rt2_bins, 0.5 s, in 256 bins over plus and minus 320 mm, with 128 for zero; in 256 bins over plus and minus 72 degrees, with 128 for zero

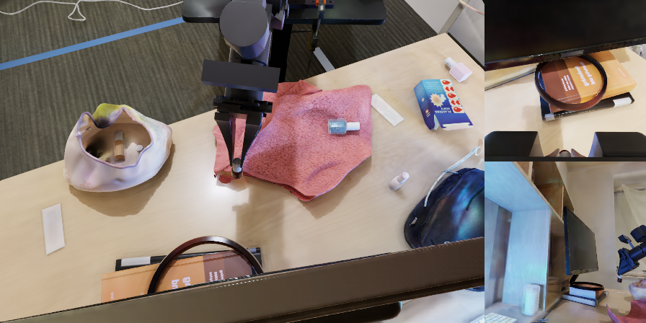R 657 -137 170, 85 -13 -51, -14 -99 2, 12. Camera 892 -129 622, -46 0 -89, 0 100 0

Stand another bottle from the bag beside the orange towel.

0 121 185 116 129 135 150 233
